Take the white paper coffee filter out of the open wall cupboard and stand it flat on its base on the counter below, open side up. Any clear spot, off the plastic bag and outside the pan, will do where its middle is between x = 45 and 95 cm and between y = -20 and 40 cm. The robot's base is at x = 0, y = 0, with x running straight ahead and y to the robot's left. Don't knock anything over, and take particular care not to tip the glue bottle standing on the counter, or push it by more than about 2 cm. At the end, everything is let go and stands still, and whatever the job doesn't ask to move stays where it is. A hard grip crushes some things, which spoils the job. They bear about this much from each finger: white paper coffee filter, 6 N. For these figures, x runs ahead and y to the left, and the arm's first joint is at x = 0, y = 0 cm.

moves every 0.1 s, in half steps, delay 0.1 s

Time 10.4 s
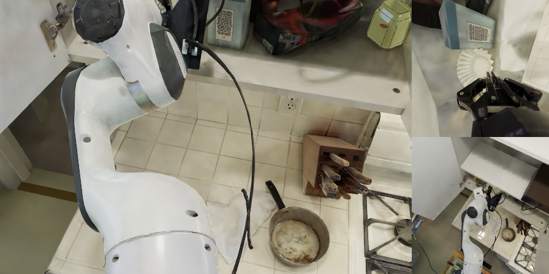C551 R483614415516560578486580441008e494609252

R503474461514506494500
R504490466508506494500
R506498473506506495500
R507504477503506497500
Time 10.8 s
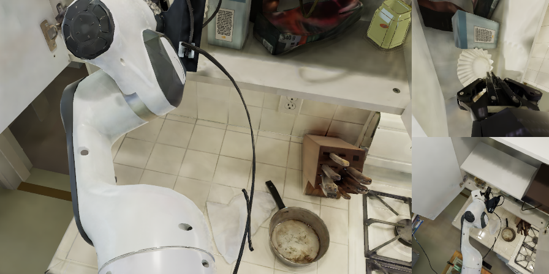C551 R483610412517554582488584447008e494607247

R506506481502506499500
R506504481501506498500
R504502480501506496500
R503502482
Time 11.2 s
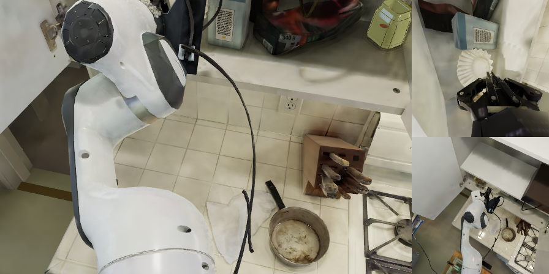C551 R483610411518554582487584448008e494607246

R500500485
R501500490
hold
hold
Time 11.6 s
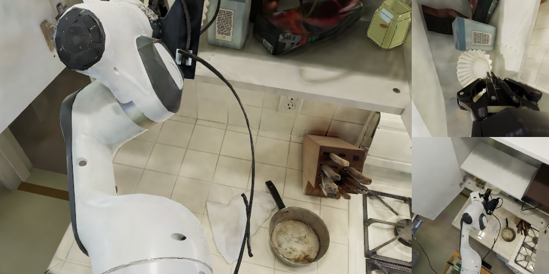C551 R483610409520553582488585448008e494606244

R501502504
R498502506
R498500506
R498500506
R498500506
R498500506
R498500506
R498500506
R496500486499502502500
R494500465499504502500
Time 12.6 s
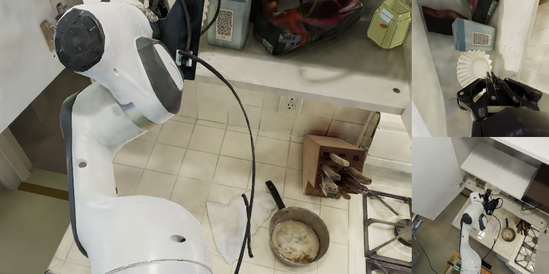C551 R483610409520553582488585448008e493605243

R492500437500508500500
R491502407500510500500
R493502393498512499500
R495504377496514499500
